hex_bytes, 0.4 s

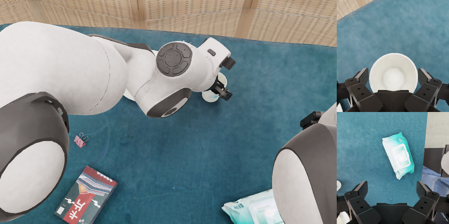R 231 488 122, 2 100 -1, -10 -1 -99, 85. L 134 721 442, 38 85 36, 69 0 -73, 85. Camera 788, 0 90 43, 100 0 0

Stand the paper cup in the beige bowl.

8008008008008008000007FE7FD801800800800014
